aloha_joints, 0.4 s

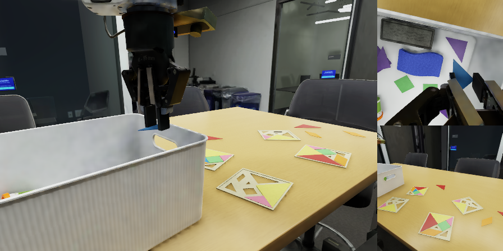R joints 15 5 34 -117 -4 120 -63, 376 414 185, -1 -2 -100, -92 -40 2, 28. Camera 26 535 273, 86 -45 -26, -47 -88 -2
[0.263, 0.086, 0.587, -2.042, -0.064, 2.101, -1.102, 0.32]

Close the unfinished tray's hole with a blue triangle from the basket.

[0.211, -0.101, 0.534, -2.212, 0.058, 2.141, -0.894, 0.00]
